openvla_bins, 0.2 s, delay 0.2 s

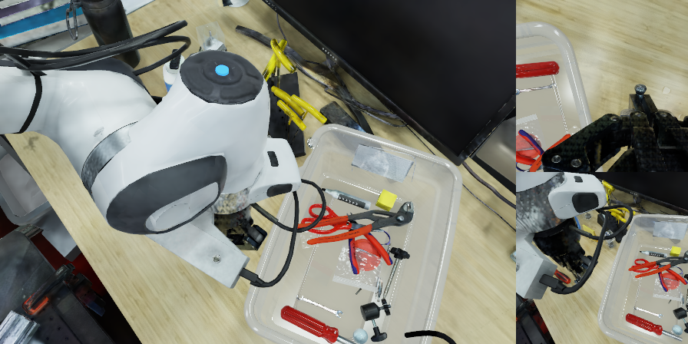R -50 102 645, -5 54 84, -84 -48 26, 6. Camera 813, 0 -46 -89

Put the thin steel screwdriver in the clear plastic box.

143 127 130 128 128 127 0
